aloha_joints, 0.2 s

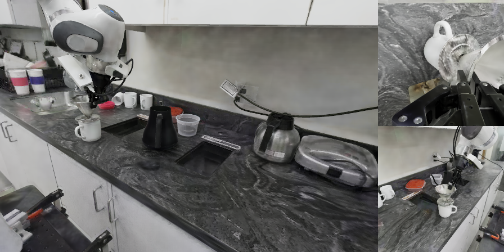R joints 19 -17 -2 -152 44 138 -15, 399 207 161, 3 51 -86, 4 86 51, 9. Camera 16 -470 380, 79 49 -38, 55 -83 7
[0.336, -0.295, -0.040, -2.648, 0.771, 2.406, -0.254, 0.10]

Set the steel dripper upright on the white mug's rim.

[0.336, -0.295, -0.040, -2.648, 0.771, 2.406, -0.254, 0.05]
